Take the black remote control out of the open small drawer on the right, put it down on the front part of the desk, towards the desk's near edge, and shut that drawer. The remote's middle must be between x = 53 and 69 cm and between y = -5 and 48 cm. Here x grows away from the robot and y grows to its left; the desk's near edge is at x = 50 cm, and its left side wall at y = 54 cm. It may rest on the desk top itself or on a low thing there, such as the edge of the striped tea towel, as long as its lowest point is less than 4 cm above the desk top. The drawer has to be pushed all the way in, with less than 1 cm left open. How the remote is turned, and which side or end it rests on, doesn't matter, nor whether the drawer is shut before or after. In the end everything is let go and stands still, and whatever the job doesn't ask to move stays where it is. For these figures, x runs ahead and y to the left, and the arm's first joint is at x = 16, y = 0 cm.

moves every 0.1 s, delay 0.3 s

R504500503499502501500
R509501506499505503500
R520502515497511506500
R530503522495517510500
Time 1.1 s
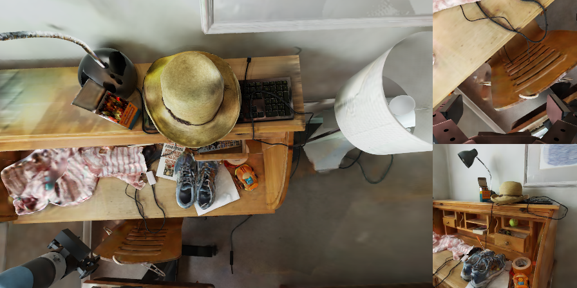C583 R393687188497600496578500437085

R545505533492525514500
R556506541490532518500
R566506547488537520500
R571507551488540522500
R575507553487542523500
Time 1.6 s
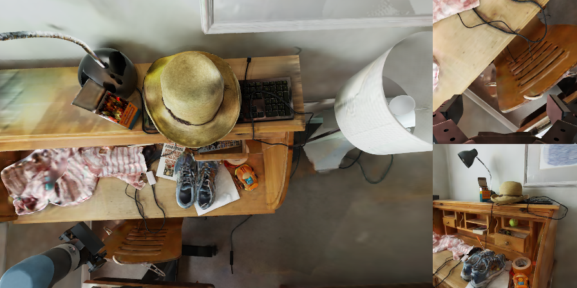C583 R399687194490599494569503428085

R576507555487542524500
R577507555487543524500
R577507556487543524500
R578507556487543524500
R578507556487543524500
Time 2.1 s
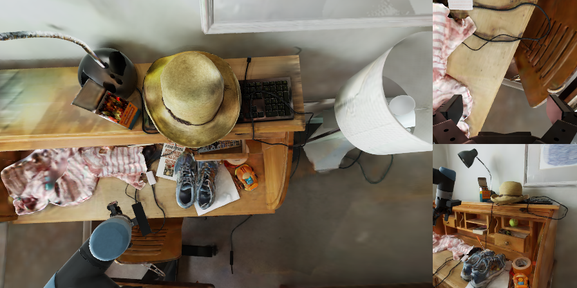C583 R420689210464593491534504406085

R578507557487543524500
R578507557487543524500
R578508557486543524500
R579508557486543525500
R579508557487543525500
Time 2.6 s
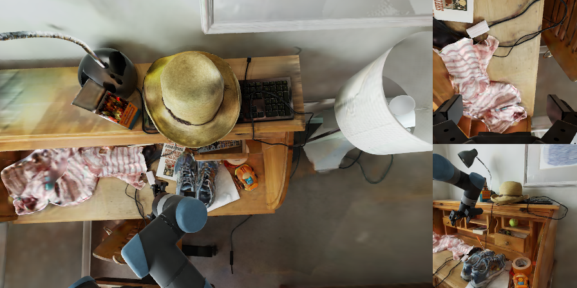C583 R443690227441581501490494401085

R579507557487543525500
R578508557487542524500
R576508557487541524500
R569509556488538522500
R562511556489535520500
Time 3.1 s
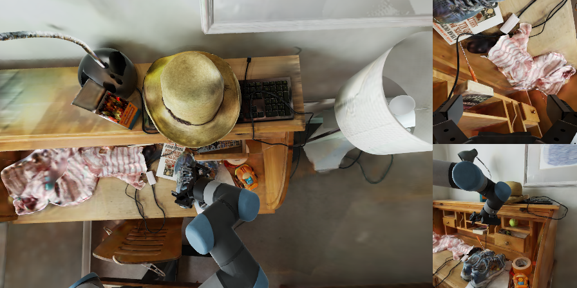C583 R466692245427565521452474416085

R549511550491528516500
R538512546493522513500
R526511536495516509500
R518509527497511507500
R510507518498506504500
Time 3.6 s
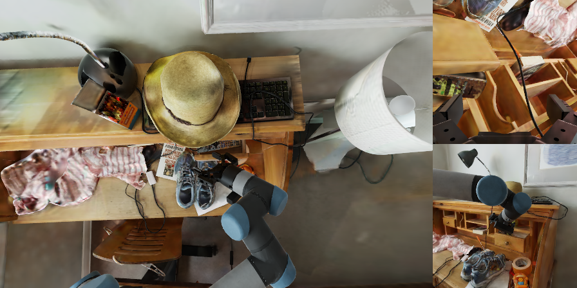C583 R486694262427553543432453443085

R505505511499503503500
R502504506
R500503503
R499502502
R499502501
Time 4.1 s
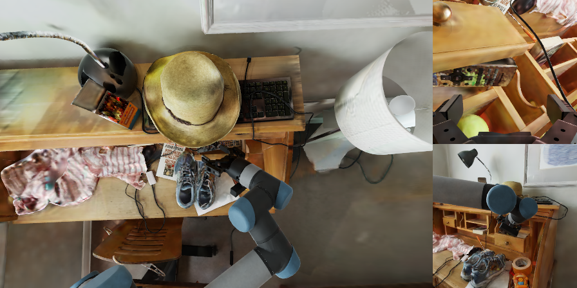C583 R491696269429550549430447453085

R499502501
hold
hold
hold
hold
hold
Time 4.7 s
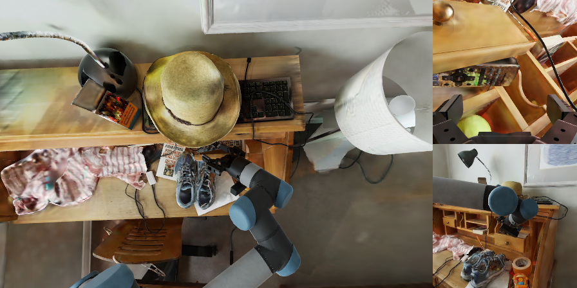C583 R491697270428550549430446453085

hold
R500501503
R500503507
R500507515
R500511522
R499514527
R499516529
R498517527
R498518524
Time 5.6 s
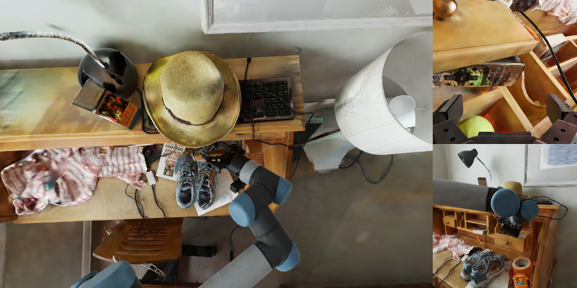C583 R491699273428550549430446453085

R497518520
R497517517
R498516514
R498515511
R499513508
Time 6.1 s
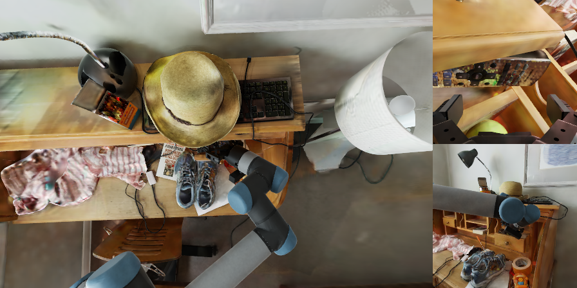C583 R490704281428550549430446453085

R500512505
R500509501
R501507496
R501505491500498498500
R502504487500496498500
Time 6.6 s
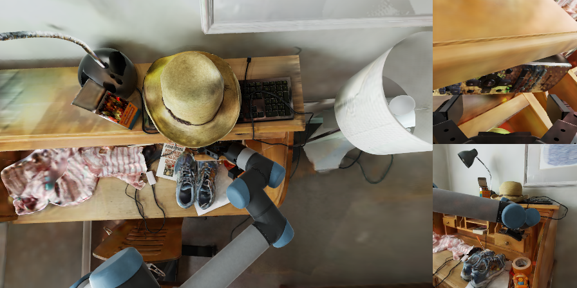C583 R490708284428550549430446453085

R503502484500494496500
R504502481500493496500
R505501480500492495500
R506501480500492495500
R506501480500491495500
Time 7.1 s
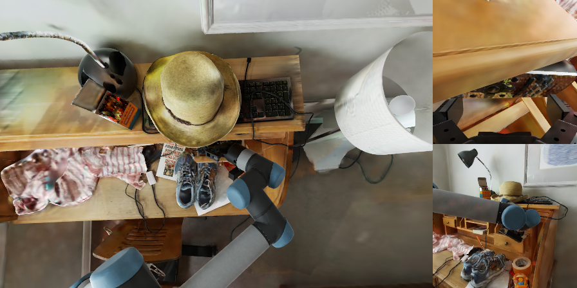C583 R490709282428551547431447451085

R506501479500491495500
R506502480501492496500
R506502481501492496500
R505501485501494497500
R504501488501495497500
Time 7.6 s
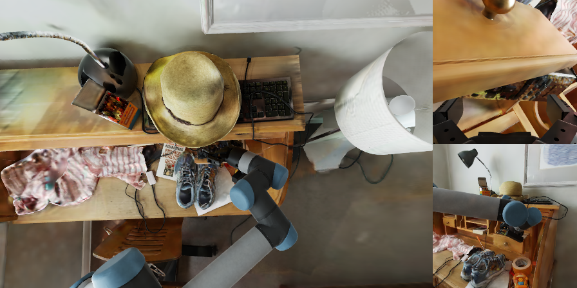C583 R491709276427554541433450445085

R502497493505493496500
R500494496509492495500
R496489497514488492493
R493486498519485490493
R489484494523482488486
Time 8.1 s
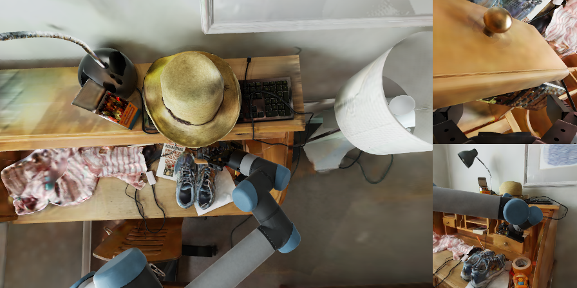C583 R491709273426556537435454439085

R486483490526480487486
R484485487527480486486
R482486485527479486487
R483491487524482488490
R485495489521484489491
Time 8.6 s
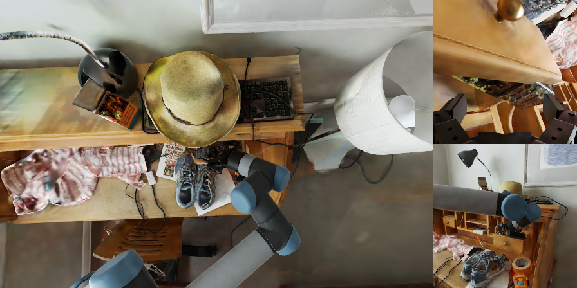C583 R489706272426556536443474423075

R488499492516488492495
R491501495512491494495
R494501497508494496500
R496500498505496497500
R497499499503498498500
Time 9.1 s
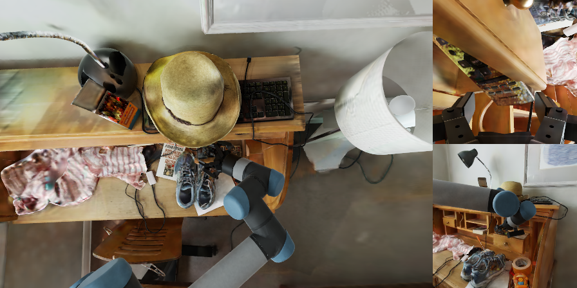C583 R484704268426556536456499410062

R498498499
R498498499
R499498499
hold
hold
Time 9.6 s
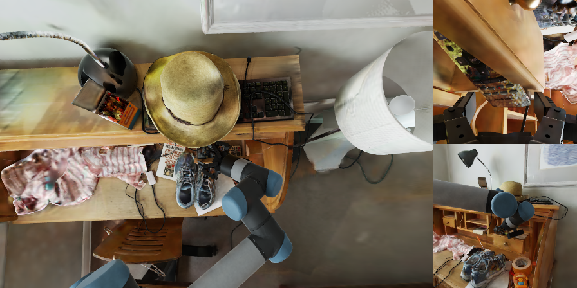C583 R483705268426556536460505409060

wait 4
R500501501
R500501503
R500501506
R500501509
R500502512
R500502514
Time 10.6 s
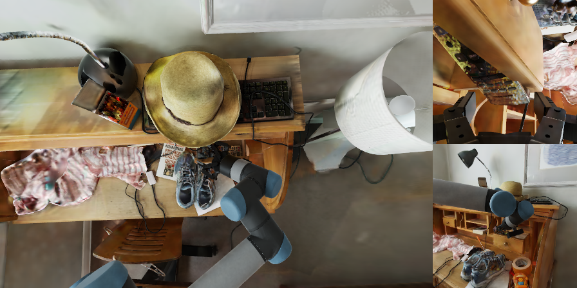C583 R483704268426557536460506409060

R501503514
R501504514
R502505514
R502506513
R502507512
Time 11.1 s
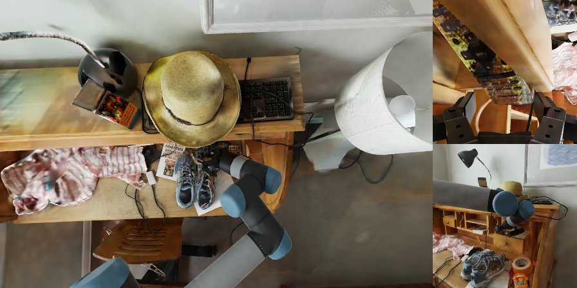C583 R483704271426557536460506409060

R503508512
R503508511499500500500
R504508511
R504508511498500499500
R504509510
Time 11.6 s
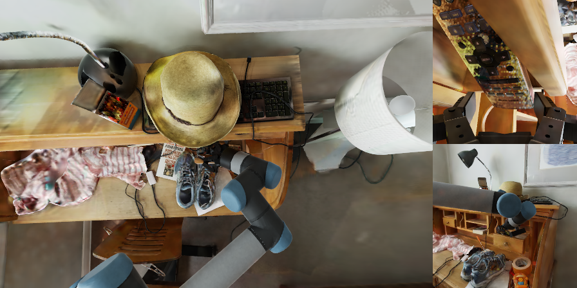C583 R483705274426557536460506409060

R505509509
R505510509
R504509507
R504508506
R503507505
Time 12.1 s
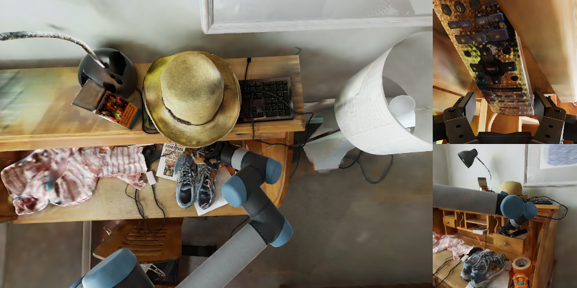C583 R484707277426558535460505408060

R502505503
R502504503
R501503502
R501503502500500500460
R501502501500500500460
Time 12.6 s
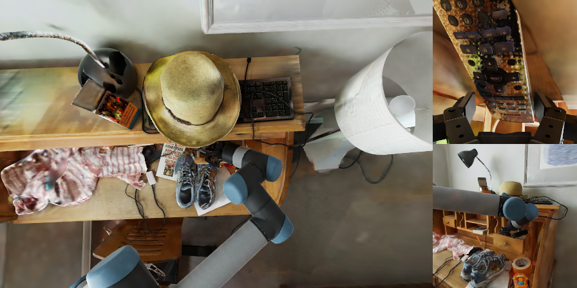C583 R485709279427558535460505408060

R500502501500500500460
hold
R500501500499500500460
R500501500499500500460
R500501499499500500460
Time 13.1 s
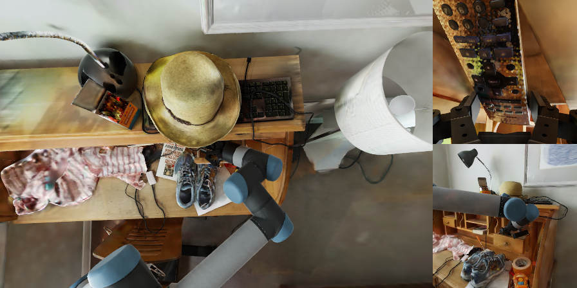C583 R486709279427558535460505408051

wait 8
R499499498502500501490
R499498498503499501490
R499494496507499503490
R498490494511499504490
R497486492514499505490
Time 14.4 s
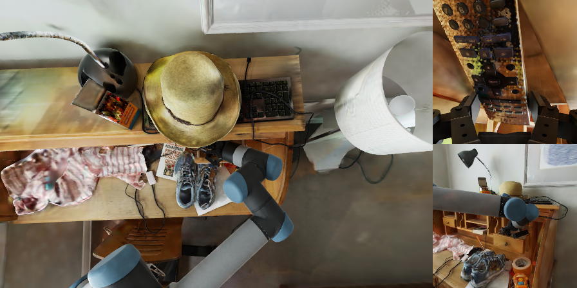C583 R485709279427558535460505408051

R497482491517499506490
R497480489520498505490
R497479487522498504490
R496479484525497503490
R496480482527497502490
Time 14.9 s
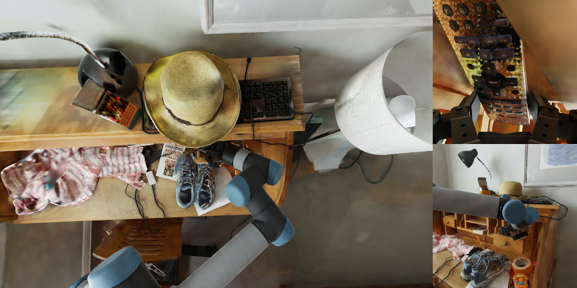C583 R485708278424551540461513409051

R495480481528497499490
R495481480529497497490
R495481481529496492490
R494482481529495488490
R494483482528494483490
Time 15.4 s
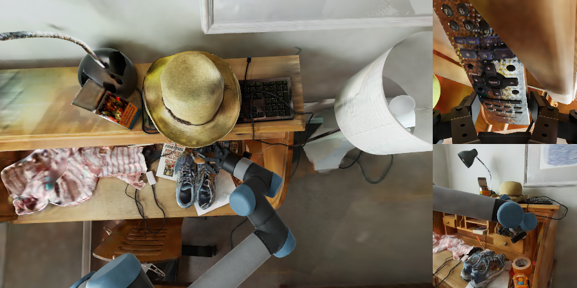C583 R483703274421537548464535414051

R494484483528494479490
R494484484527494477490
R494485484527494476490
R495487487523495479490
R496488489519496483490
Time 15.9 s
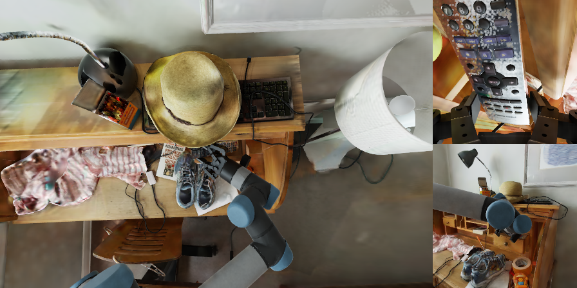C583 R481699269422532554475563426051

R498491492512497488490
R499493494508498493490
R500494496504499496490
R501495496502500498490
R501496497
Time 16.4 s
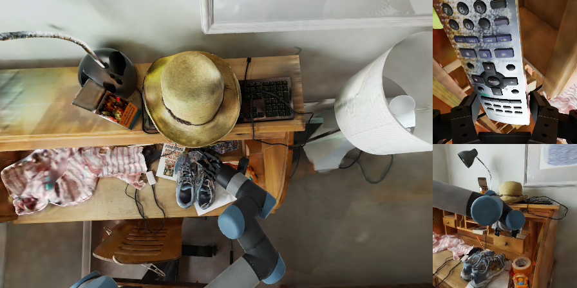C583 R480696266425535557493581441051

R501496497
R501496497
R500497498
R500498499
hold
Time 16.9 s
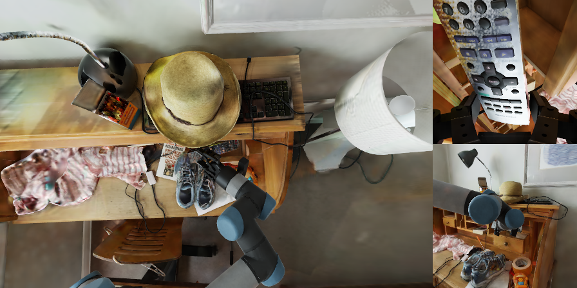C583 R480696266426535557495582443051

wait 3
R498501496
R496501491499500500490
R490501477497500499490
R485501465496501499490
R477502452493501498490
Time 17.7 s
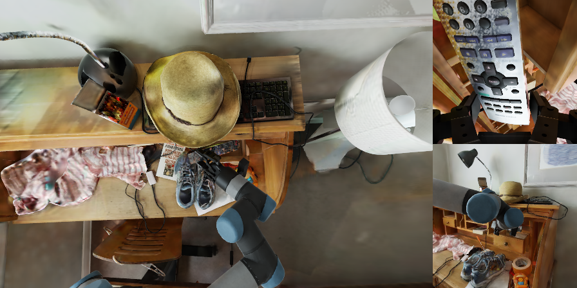C583 R479695265426535558495582443051

R471504444492501498490
R457511442489502497490
R444518442486502496490
R428528445483503496490
R416535448480503495490
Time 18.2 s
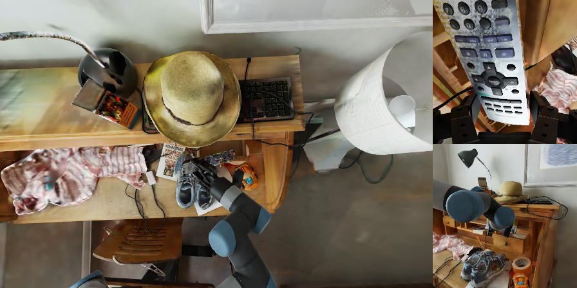C583 R474695254427539556496579439051

R408540450479504495490
R402543451478504494490
R399545452477504494490
R398546452477504494490
R398546453478504494490
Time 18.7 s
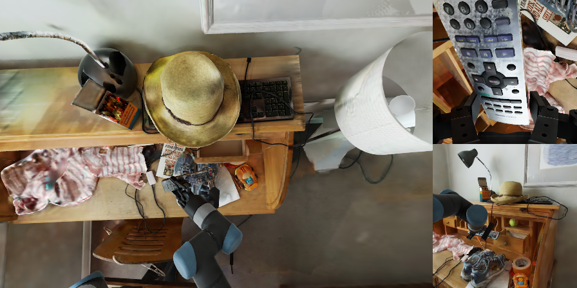C583 R453703238431552550497568426051

R398547455478503495490
R399548460480503495490
R399548465481503495490
R400549470483503496490
R400550474484503496490
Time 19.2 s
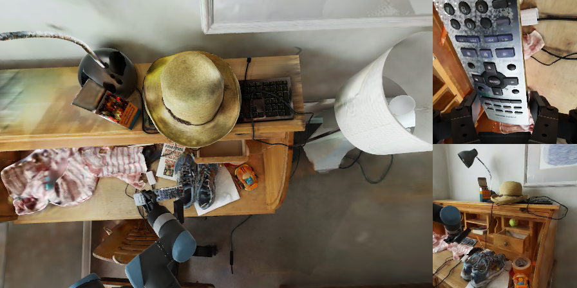C583 R423717224436566539497549413050

R400550477485502496490
R400551478485502496490
R400551479486502496490
R401551479486502496490
R405550480486502497490
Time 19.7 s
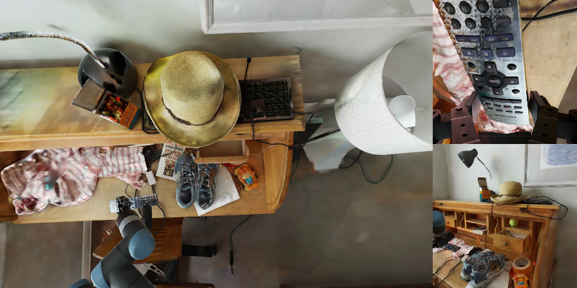C583 R393731215440575528496533406050

R409550481487502497490
R425548484489502498490
R439546487492501498490
R459542490494501499490
R473539493496500499490
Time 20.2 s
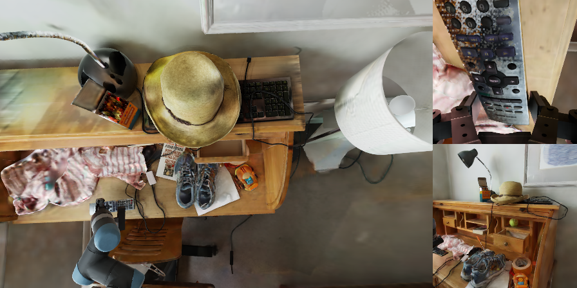C583 R364746210444581519495519402050

R484532495
R491527497
R495519497
R497514498
R498509498
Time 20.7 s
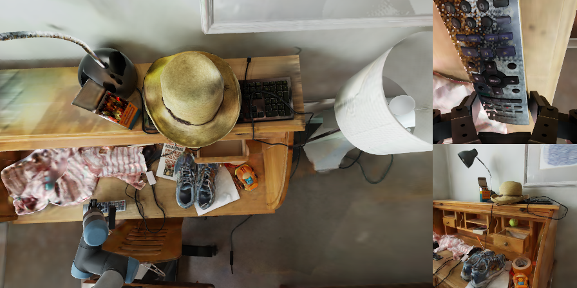C583 R352758207445582515495514401050

R498506498
R499504498500500500525
R499503498500500500525
R499502498500500500525
R499502499500500500525
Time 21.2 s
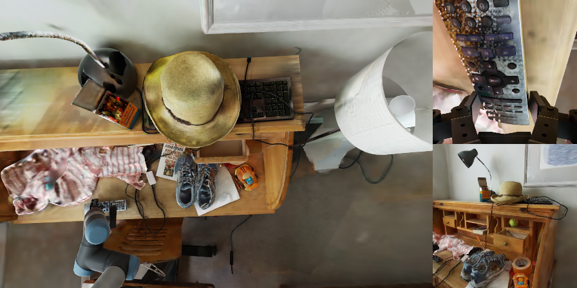C583 R351761207445582514495514401050

R499501499500500500520
R500500500500500500505
hold
hold
hold
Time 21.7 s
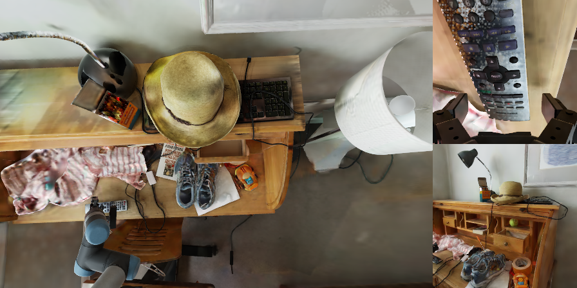C583 R351762207445582514495514401075

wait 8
R501496501
R502492501
R507480501
R511470501
R527462504503502499492
R542457507505504498492
R565456511510507496480
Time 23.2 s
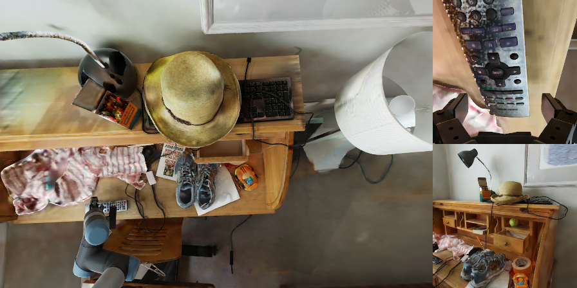C583 R352760207445582514495514401075

R583457515513509494480
R597459517516511493474
R606461517517512492475
R611462518518512492473
R614463518519513492475
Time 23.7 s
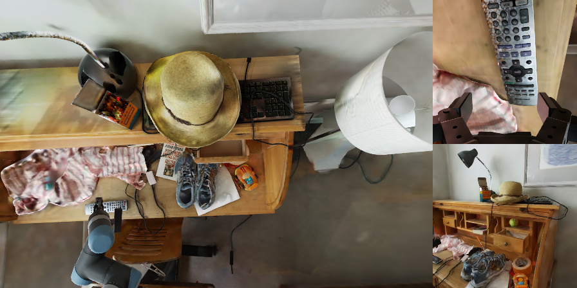C583 R366747210448582523490521403061

R615463518519513492473
R616462519519513492475
R616462520519513492475
R616463521519513492476
R614467525518512493484
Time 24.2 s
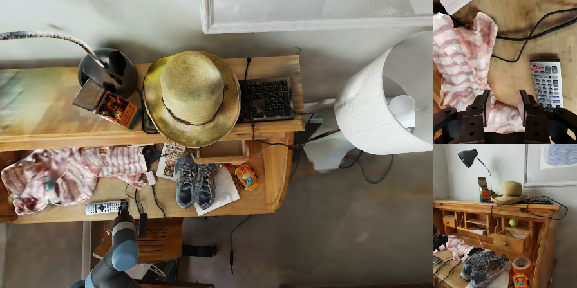C583 R400736216460580545481540411029

R612472528517511493484
R610478532515510494495
R608483536514509494500
R606487539513508495500
R605490540513508495500
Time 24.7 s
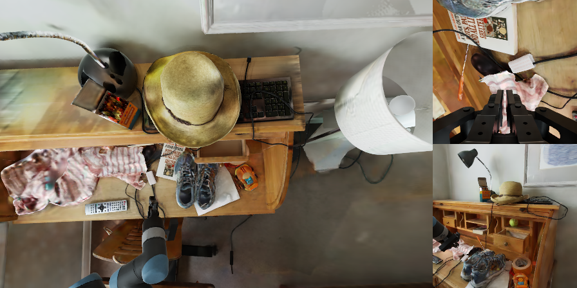C583 R434725224473572564474558423003

R603492542512507495500
R601493542512507496499
R591495544510506496499
R580497545508505497499
R562500545506504498499
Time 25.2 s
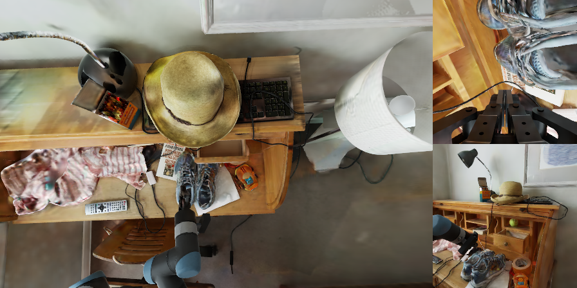C583 R466721235483564575471570434001

R546502545504503499499
R530503543
R518503540
R509503539
R503503538
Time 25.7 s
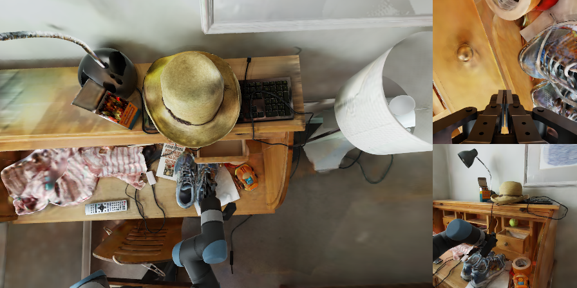C583 R489720248489558581470576442001

R499503541
R497503543
R497502545
R496502546
R496502545
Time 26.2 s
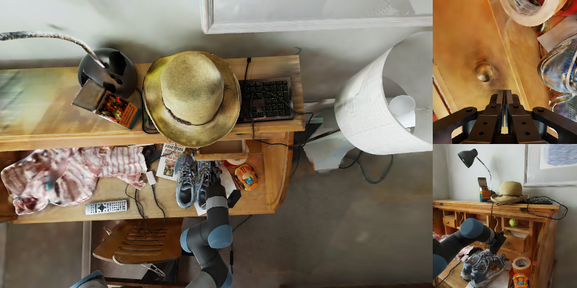C583 R492720260489557581470576443001

R496502544
R496502539
R497502534
R497503527
R497503521
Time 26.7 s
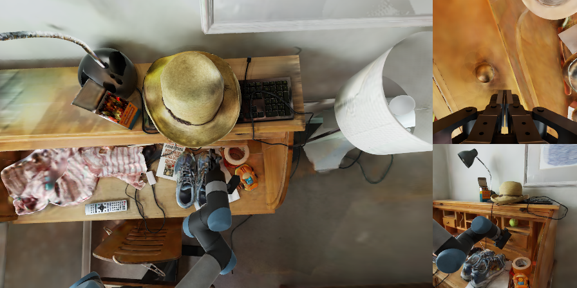C583 R492720273489557581470576443001

R497503515
R497503511
R497503508
R497503505
R498503504
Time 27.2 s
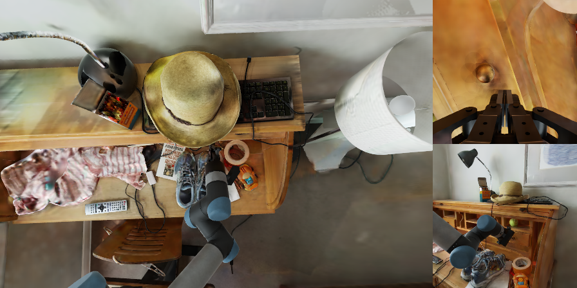C583 R492720280489557581470576443001

R498503503
R498503503
R498503502
R498502501
hold
